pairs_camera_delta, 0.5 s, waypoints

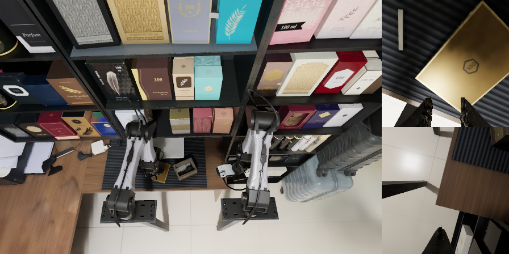R 196 255 1126, -31 54 79, -26 -84 48, 0. L -209 271 1275, -5 39 92, 90 -38 21, 27. Camera 1339, -2 -47 -88

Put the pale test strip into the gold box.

R: position x=+0 y=+0 z=+0 rotation rx=-0.1 ry=+0.0 rz=+0.0 grip=+1 | L: position x=-61 y=-2 z=+15 rotation rx=-5.2 ry=+4.8 rz=+2.9 grip=-1
